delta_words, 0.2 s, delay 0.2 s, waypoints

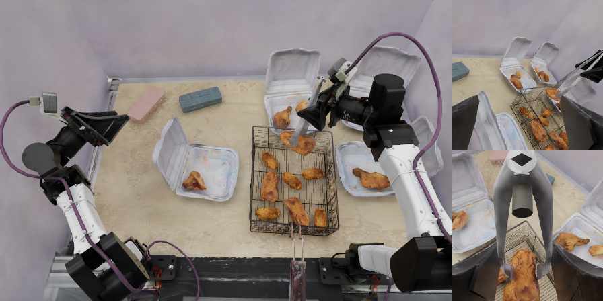R 174 657 504, -78 22 59, 61 4 79, 52. L -302 609 457, 61 -13 78, 60 -57 -56, 87. Camera 986, -5 87 50, 100 5 0

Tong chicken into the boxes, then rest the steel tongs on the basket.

R up 2 away 2 tipaway 1 close 27 L left 1 down 1 away 1 tipaway 0 open 1
